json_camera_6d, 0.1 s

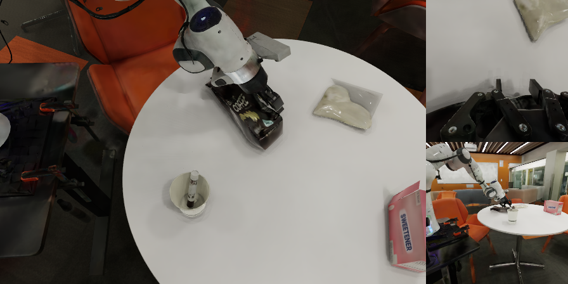R 175 -106 845, 57 43 70, 46 54 -70, 49. Camera 723, 1 -48 -88
{"arm": {"position": [0.175, -0.106, 0.845], "rotation": [0.680, -0.725, -0.110, 0.462, 0.540, -0.703], "gripper": 0.049}}

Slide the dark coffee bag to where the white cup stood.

{"arm": {"position": [0.114, -0.080, 0.829], "rotation": [0.684, -0.723, -0.098, 0.485, 0.550, -0.680], "gripper": 0.048}}
